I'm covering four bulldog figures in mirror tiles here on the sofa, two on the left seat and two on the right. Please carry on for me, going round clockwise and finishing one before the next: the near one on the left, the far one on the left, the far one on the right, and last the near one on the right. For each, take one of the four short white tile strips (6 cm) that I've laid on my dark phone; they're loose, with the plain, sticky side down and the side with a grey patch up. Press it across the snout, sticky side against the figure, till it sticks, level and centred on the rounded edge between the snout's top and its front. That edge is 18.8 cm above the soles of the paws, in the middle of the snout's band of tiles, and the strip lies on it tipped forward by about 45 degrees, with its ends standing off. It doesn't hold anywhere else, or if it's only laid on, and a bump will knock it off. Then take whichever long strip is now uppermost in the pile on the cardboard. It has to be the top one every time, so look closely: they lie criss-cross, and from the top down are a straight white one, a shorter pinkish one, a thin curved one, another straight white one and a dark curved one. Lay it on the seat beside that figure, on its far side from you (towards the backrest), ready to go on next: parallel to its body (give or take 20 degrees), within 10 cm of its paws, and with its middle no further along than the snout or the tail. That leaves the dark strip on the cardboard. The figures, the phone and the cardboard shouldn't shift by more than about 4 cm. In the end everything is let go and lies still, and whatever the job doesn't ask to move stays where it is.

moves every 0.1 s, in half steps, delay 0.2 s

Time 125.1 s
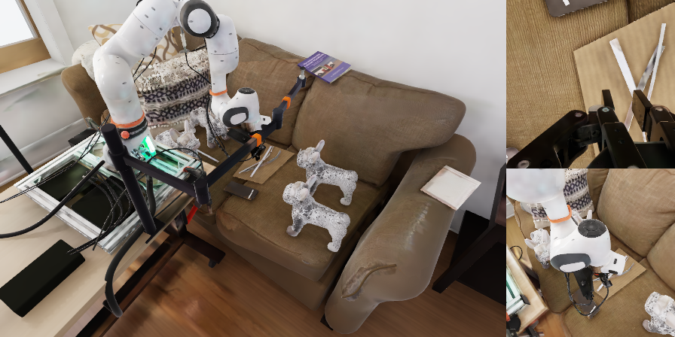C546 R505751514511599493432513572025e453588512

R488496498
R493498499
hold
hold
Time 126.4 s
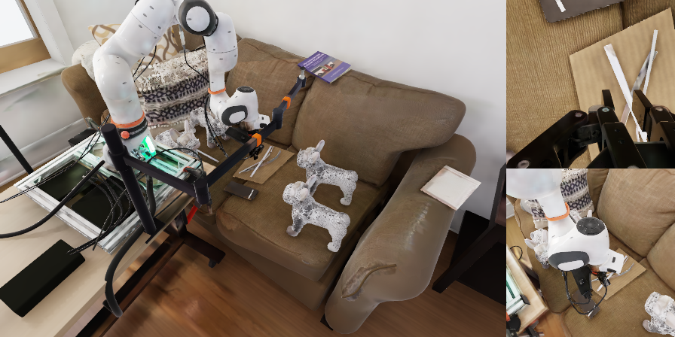C546 R503750514509599492431512572025e452587512

R504502498
R504502498
R504502498
R484526500
R468550502503500497500
R459558503
R446574500
R444576499
R450570498503500497500
R466552498
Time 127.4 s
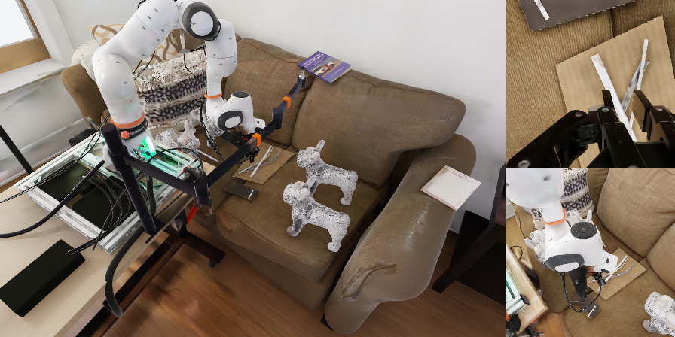C546 R497757515510599494431512572025e454592514

R473542496
R478536495
R481532498
R481532498
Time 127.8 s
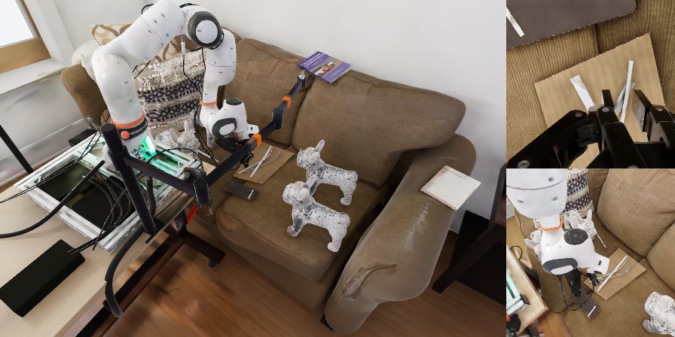C546 R491765516511599495431511571025e456599517

R484530497
R487528497
R490526497
R493526497
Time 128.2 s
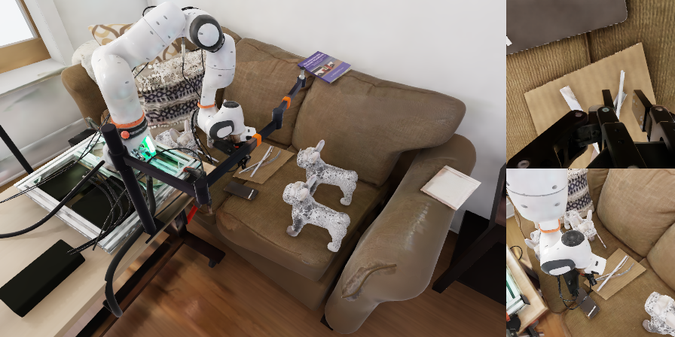C546 R488768516511599495431511571025e456602518

R493526497
R497522497
R500518497
R503514497
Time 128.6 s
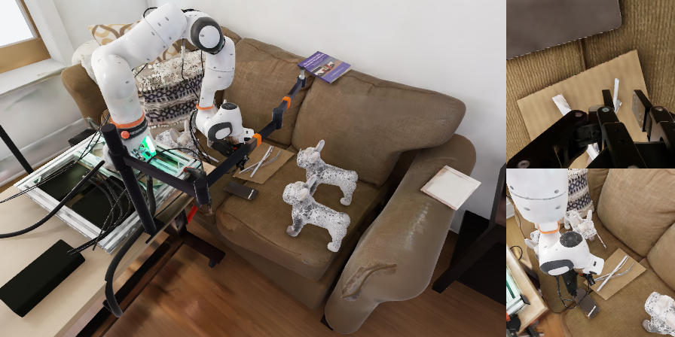C546 R486770516510599495431511571025e456604519

R504512495
R504512495
R503510497
R501508498
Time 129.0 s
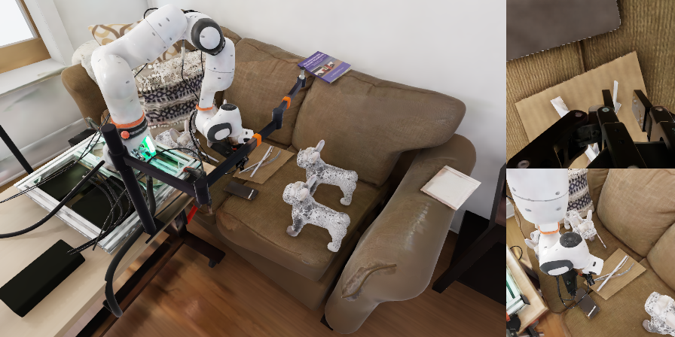C546 R486771516511599495431511572025e456605520

R501504498
hold
hold
hold
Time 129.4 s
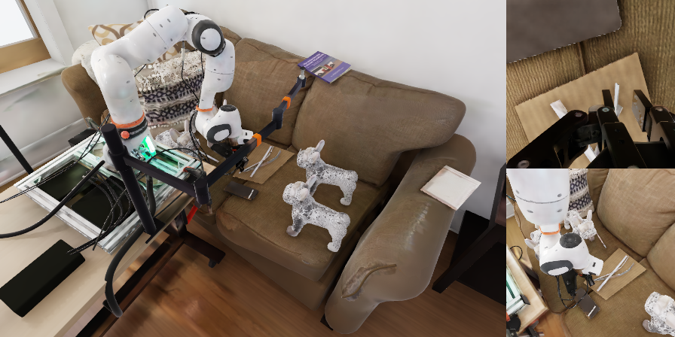C546 R486772516512599495432512572025e456607521

hold
hold
hold
R500506500
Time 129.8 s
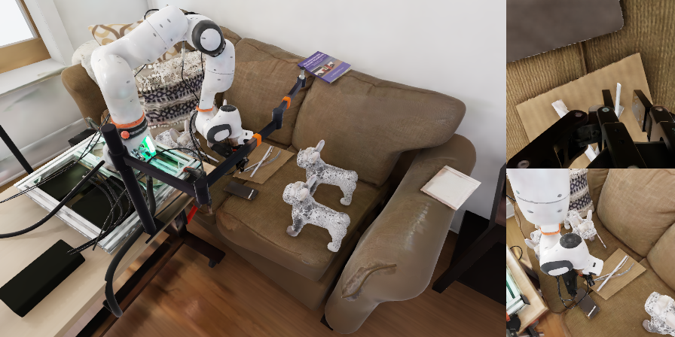C546 R487772516512599494431512572025e456607521

R501512498
R501514498
R501518498
R503522500
R504522498
R504524498
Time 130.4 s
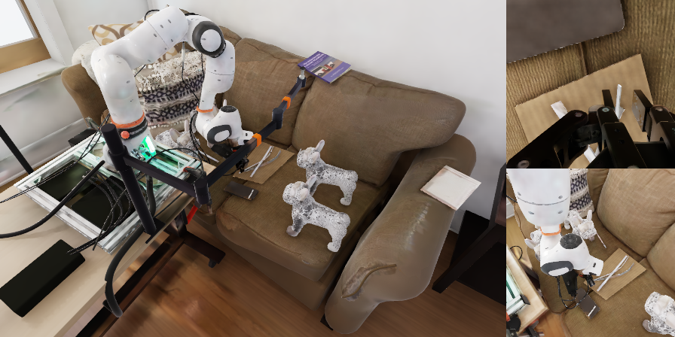C546 R487773516512599494431512572025e456608521

R504524498
R503522500
R503516500
R503512500
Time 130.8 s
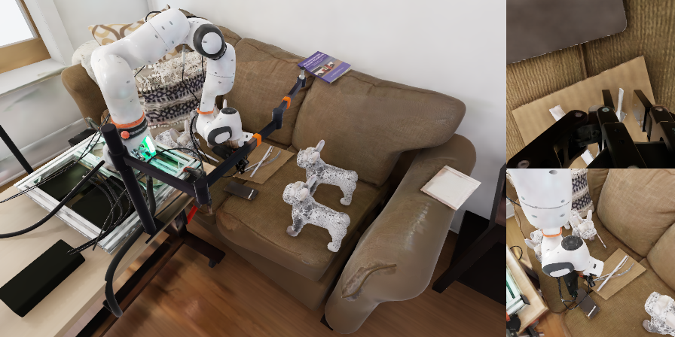C546 R487776515512599494431512571025e457610521

R502508501
R500506500
R500504500
hold
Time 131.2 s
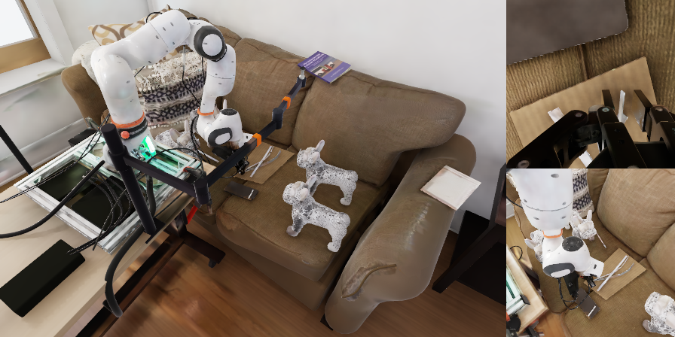C546 R487777515512599494431513571025e457612521

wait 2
R499502504
R499500504
R499500504
hold
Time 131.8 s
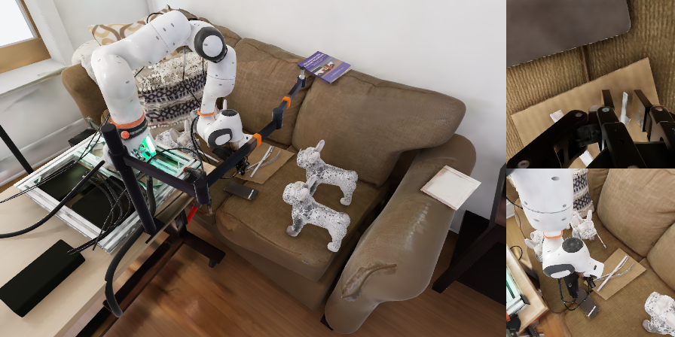C546 R487777515512599494432512572025e457612521

hold
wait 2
R498500499499500502476
R498500499499500502476
R498500499499500502478
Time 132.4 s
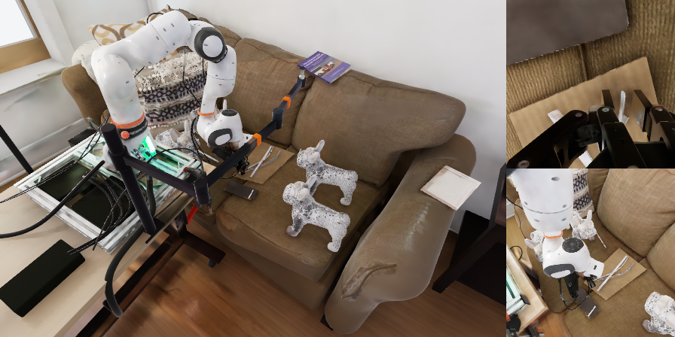C546 R487778515512599495432512572024e457612521

R498500499499500502488
hold
hold
hold
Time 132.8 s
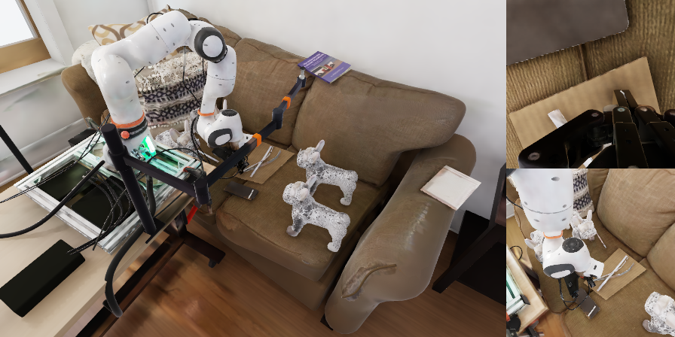C546 R487778515512599495431512572003e457612521

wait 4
R498494499
R498488499
R498476499
R498462499
R498436499
R496414499
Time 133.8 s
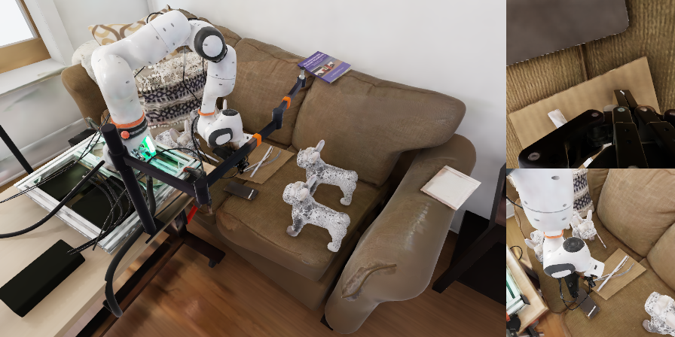C546 R488777515511599494431512572003e457611520

R493422497
R491438495
R488458493
R489474491
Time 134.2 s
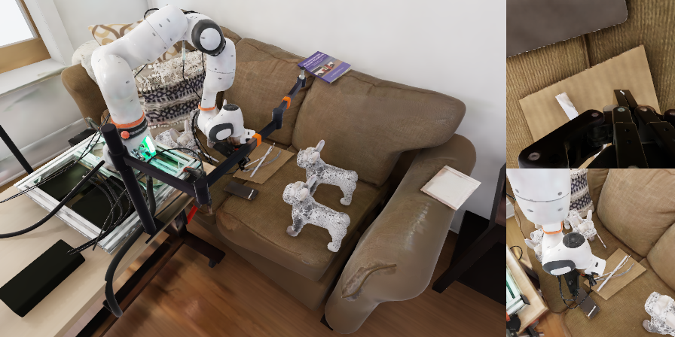C546 R489770516511599494432512572003e456605520

R489482491
R492484494
R497484495
R500486500
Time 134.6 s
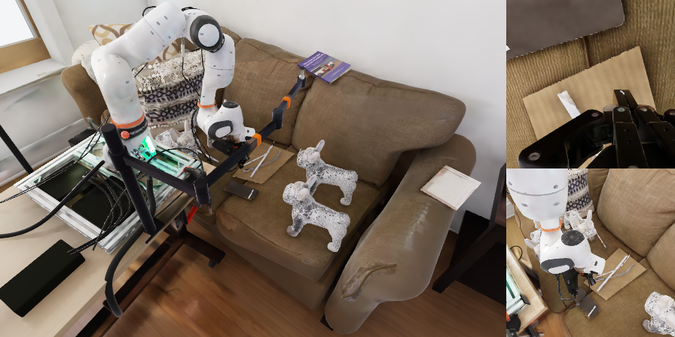C546 R487768516510599494432511572003e455602519

R502490501
R502494501
hold
hold
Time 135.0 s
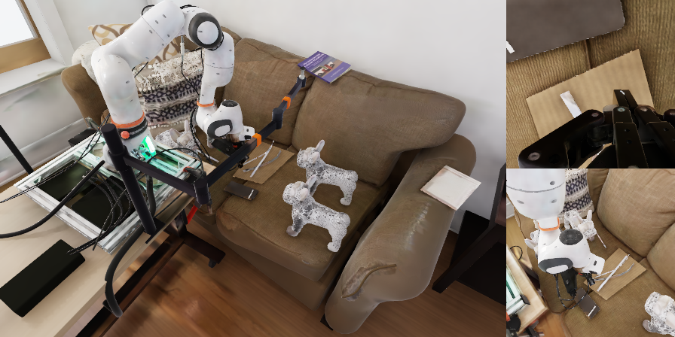C546 R487766515510599494431512572003e455600519

R500504503
R500504503
R502504501
R503504500
